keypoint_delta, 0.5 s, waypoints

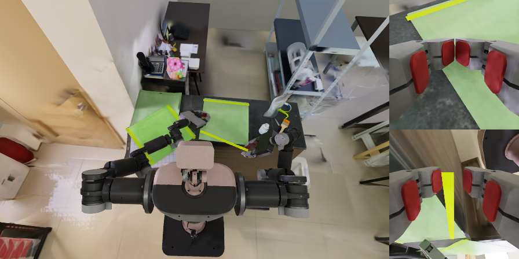R 346 1253 558, -36 92 17, -45 -1 -89, 38. L 98 1233 832, 51 61 61, 75 2 -66, 8. Camera 1250, 1 87 50, 100 -1 0

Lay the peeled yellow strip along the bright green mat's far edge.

R501503499499499497501499508 L500500500496500503503500497
